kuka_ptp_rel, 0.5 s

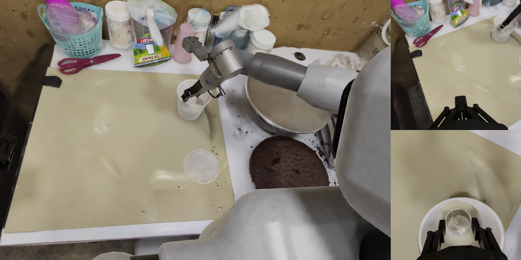R joints 75 7 -92 -62 123 48 -46, 532 49 75, 30 16 -94, 46 -89 -1, 42. L joints 66 33 -82 -126 -46 39 -58, 260 435 277, 75 -32 -58, -39 -92 0, 0. Camera 19 206 725, 50 -20 -84, -10 -98 18

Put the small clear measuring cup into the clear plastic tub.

R: PTP_REL {A1 0.23, A2 -0.35, A3 -1.19, A4 0.68, A5 -0.20, A6 -0.58, A7 1.11}
R: GRIP(40.0)
